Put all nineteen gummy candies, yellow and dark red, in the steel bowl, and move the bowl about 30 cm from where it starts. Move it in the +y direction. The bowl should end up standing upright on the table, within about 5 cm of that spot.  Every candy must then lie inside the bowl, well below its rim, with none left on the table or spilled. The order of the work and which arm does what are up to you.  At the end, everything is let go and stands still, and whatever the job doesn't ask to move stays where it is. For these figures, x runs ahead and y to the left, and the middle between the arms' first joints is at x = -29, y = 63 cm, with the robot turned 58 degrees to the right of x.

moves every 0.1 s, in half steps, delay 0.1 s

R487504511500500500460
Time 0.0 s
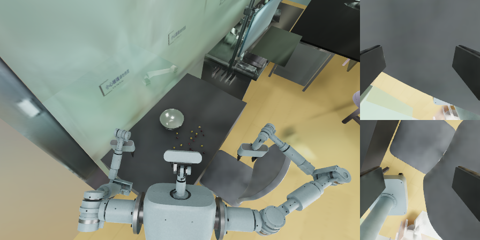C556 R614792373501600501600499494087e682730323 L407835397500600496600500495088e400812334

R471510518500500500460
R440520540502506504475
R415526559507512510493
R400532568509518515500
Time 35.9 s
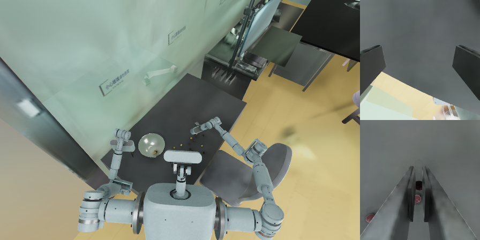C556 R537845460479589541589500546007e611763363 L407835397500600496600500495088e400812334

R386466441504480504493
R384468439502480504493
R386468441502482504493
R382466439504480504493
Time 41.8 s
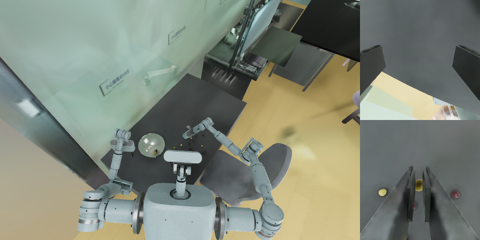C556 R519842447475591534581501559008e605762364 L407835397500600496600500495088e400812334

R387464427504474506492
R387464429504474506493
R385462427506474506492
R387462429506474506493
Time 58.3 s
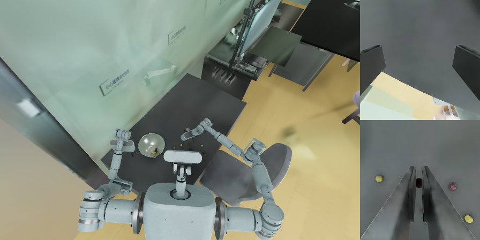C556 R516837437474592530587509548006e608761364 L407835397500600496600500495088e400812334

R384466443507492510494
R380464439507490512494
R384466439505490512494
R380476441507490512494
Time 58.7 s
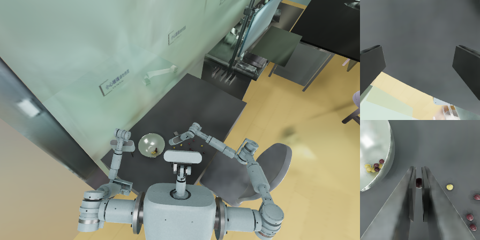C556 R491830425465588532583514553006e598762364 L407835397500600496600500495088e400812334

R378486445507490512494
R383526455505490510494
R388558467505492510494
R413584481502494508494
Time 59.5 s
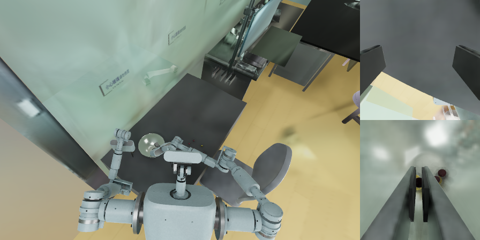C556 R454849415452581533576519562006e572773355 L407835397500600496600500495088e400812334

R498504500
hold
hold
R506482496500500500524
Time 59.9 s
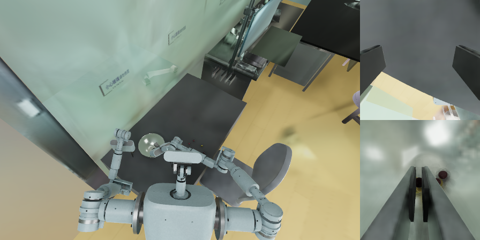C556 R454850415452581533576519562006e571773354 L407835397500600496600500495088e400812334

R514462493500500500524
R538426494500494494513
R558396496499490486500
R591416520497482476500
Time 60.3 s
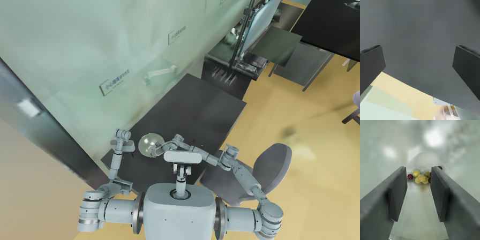C556 R459840412455584530575517564030e577769358 L407835397500600496600500495088e400812334

R617444541494474468500
R626494558492476464500
R618534563492476466500
R591580547494482474500
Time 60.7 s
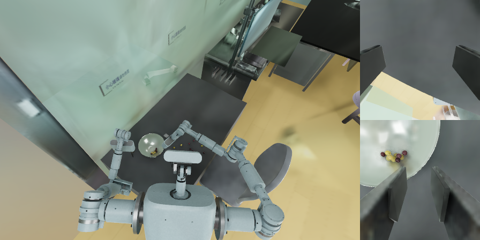C556 R483832421471594519564504577030e582757364 L407835397500600496600500495088e400812334

R560606532495488482500
R529588512497494490500
R508560500
R500528496
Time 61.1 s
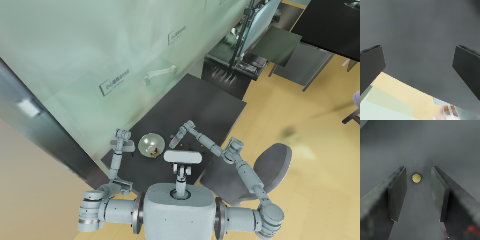C556 R494849428480597515558499581030e579759363 L407835397500600496600500495088e400812334

R502508498
hold
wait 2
R500520502
R500540504
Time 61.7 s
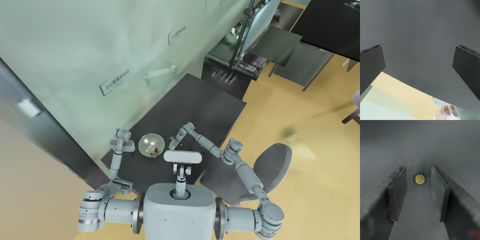C556 R494852427480597515558499581030e578761362 L407835397500600496600500495088e400812334

R500536502
R498522498
R498512498498498500470
R500506498498498500470
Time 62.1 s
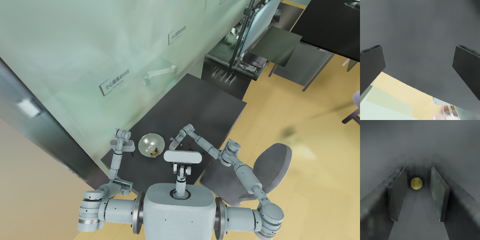C556 R495858428481597515558499582021e575763361 L407835397500600496600500495088e400812334

R498484500500500500487
R498466500500500500493
R488428495502500502493
R481398491504500506493
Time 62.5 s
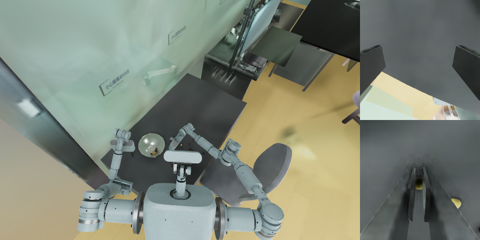C556 R494854427481597514557500582008e576761361 L407835397500600496600500495088e400812334

R459396482509500511493
R436400472513500517493
R413428461515498521493
R399456454515498521493e491522491
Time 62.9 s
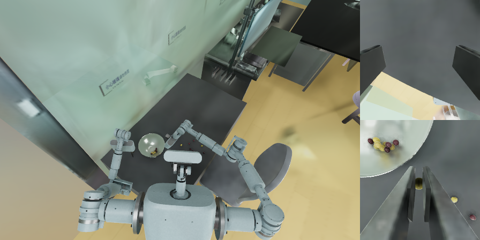C556 R482832422470593521558500582008e582758364 L407835397500600496600500495088e400812334

R402510464513498521493e475542478
R406558478511498521493
R433592490509498511493
R454604503504500508493
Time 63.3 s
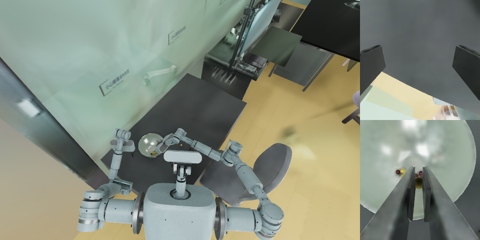C556 R462836417456585531556499583008e578765360 L407835397500600496600500495088e400812334

R472580504
R488548499
R494522502
R498506500
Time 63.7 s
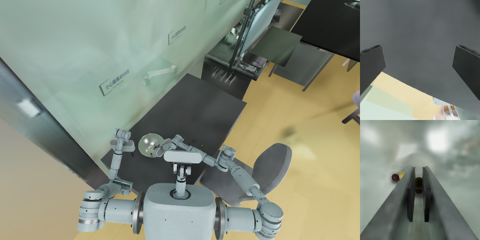C556 R456850418454583532556500583008e571771355 L407835397500600496600500495088e400812334

hold
hold
hold
R504482498500500500523
R510464493500500500523
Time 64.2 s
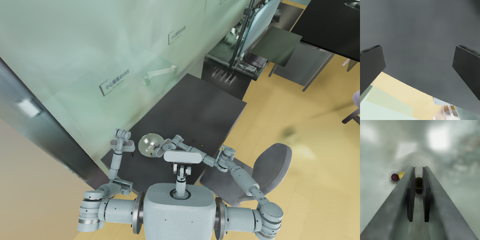C556 R456851417454583531557500583013e571771356 L407835397500600496600500495088e400812334

R528430492498502496512
R548398493496506492500
R574406505491512487500
R597420518487514483500
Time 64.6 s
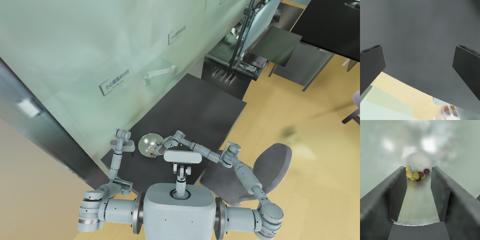C556 R462838415458585530558500581030e577766360 L407835397500600496600500495088e400812334

R610474535485516481500
R615522551483520481500
R616554555481520479500
R607568554483518481500
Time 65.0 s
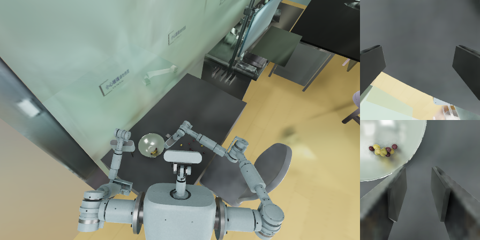C556 R488833422476594522569501572030e584758365 L407835397500600496600500495088e400812334

R599576548485516485500
R587578543489512487500
R552560525496506492500
R525544511
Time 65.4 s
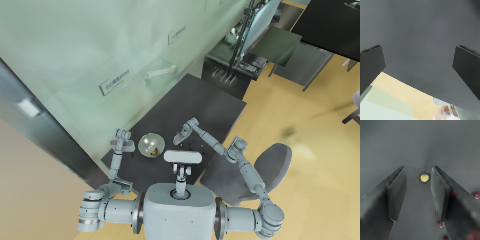C556 R508848433488598516576499564030e583758364 L407835397500600496600500495088e400812334

R508522504
R502506500
hold
hold
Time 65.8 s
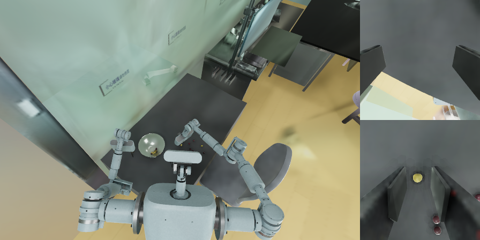C556 R510852434489598515577499564030e582760363 L407835397500600496600500495088e400812334

R500520498
R498540496
R498538496
R498524498
R500512498498500502469
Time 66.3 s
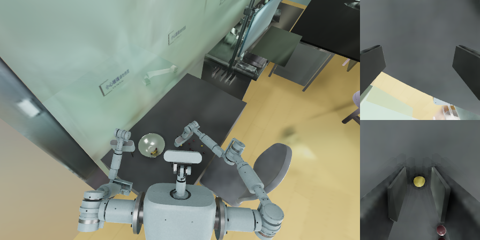C556 R509858433489598515577499564030e581762362 L407835397500600496600500495088e400812334

R500504498498500502469
R496486498500500500486
R494470498500500500492
R469442486502496504492
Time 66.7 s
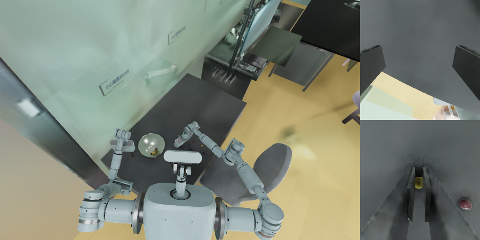C556 R509858432488598514577500564008e581762362 L407835397500600496600500495088e400812334

R446422475506492506492
R426420466511484511492
R413422459513476517492
R409426455513474517492
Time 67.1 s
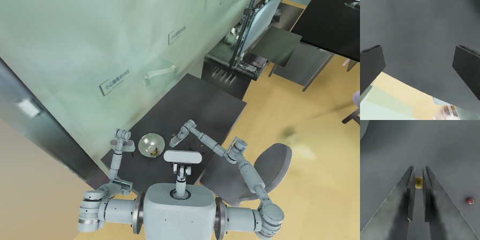C556 R495842426480596518570501571008e583760364 L407835397500600496600500495088e400812334

R407430454513476517492
R399452454513476519492
R391470457515472519492
R400522470513474517492
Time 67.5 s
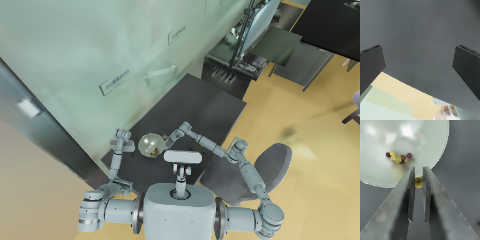C556 R474829418463590523555502583008e583760363 L407835397500600496600500495088e400812334

R409566480511478517492
R431588490509486511492
R454598499504492506492
R472572498
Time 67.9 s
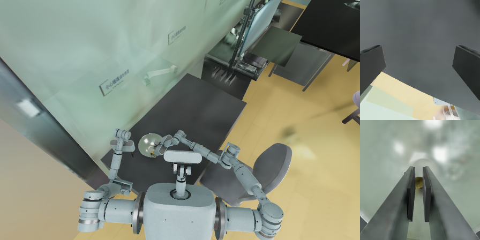C556 R457842415450583524542499591008e575768358 L407835397500600496600500495088e400812334

R486548497
R492520500
R496504498
hold
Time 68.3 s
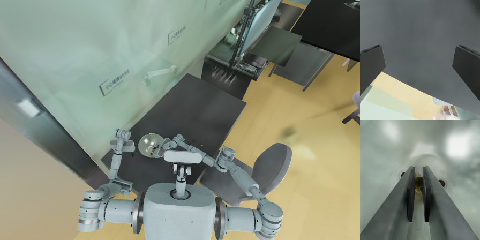C556 R454851415449583524541499591008e570772354 L407835397500600496600500495088e400812334

hold
hold
R500482500500500500522
R502466500500500500522
R512430505498504498512
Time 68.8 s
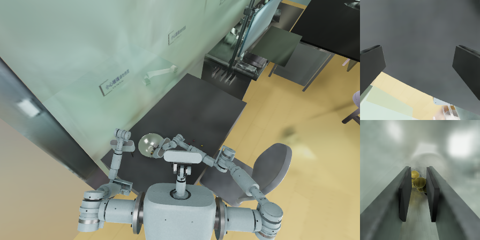C556 R454851414450583523541500591018e570772354 L407835397500600496600500495088e400812334

R525400511496508496500
R558406527494520494540
R592428536489530489540
R613470541487534487530
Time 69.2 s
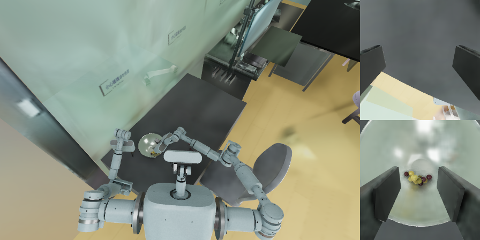C556 R463832417456587524552503586057e577764361 L407835397500600496600500495088e400812334

R619504545487538487510
R623524545485540485500
R619532541485538487500
R619534539487536487500
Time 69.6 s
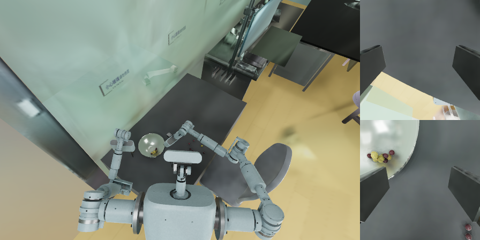C556 R488833425472593524574505567077e587759364 L407835397500600496600500495088e400812334

R623536541485538485500
R617536539485538487500
R619540539485538487500
R608546535487530489500
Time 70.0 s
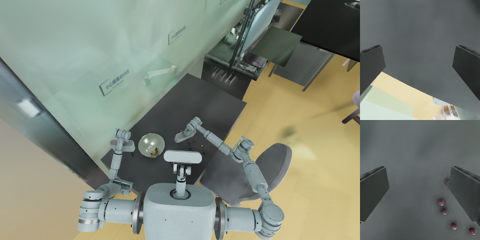C556 R514841433488598519590502543077e592759365 L407835397500600496600500495088e400812334

R600550534492522493500
R563544520496512496500
R531538508
R510520501
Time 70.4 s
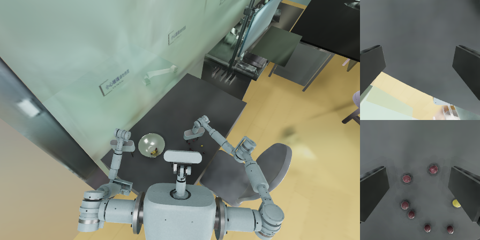C556 R532850439496599515595499530077e595759365 L407835397500600496600500495088e400812334

R502506500
hold
hold
R502520498
R502540498
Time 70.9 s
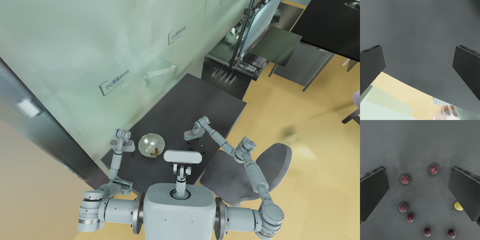C556 R532852440496599515595500530077e595761365 L407835397500600496600500495088e400812334

R502536496
R500524498
R500512500500500500460
R500504498500500500460
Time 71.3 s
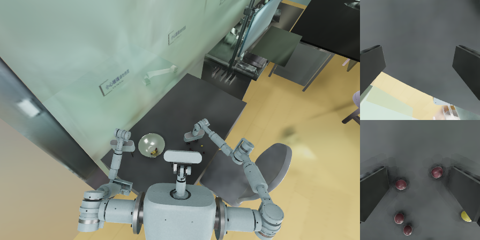C556 R532858439495599515595500530069e593763364 L407835397500600496600500495088e400812334

R500500500500500500460
R500500500500500500460
R500500500500500500471
R500502500500500500491
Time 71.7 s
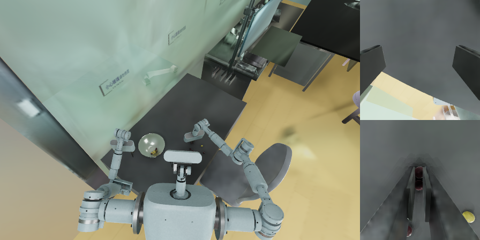C556 R532859439495599515595500530008e593763364 L407835397500600496600500495088e400812334

R500502500500500500494
R500498500500500500494
R496484498500500500494
R490468499
R455450487504492502494
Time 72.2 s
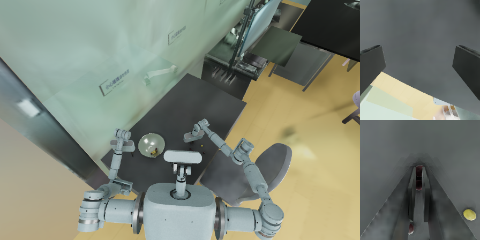C556 R531857438496599515595500530007e593763364 L407835397500600496600500495088e400812334

R425434481508486505494
R402436472513478509494
R390444469515472511494
R384450465515470513494
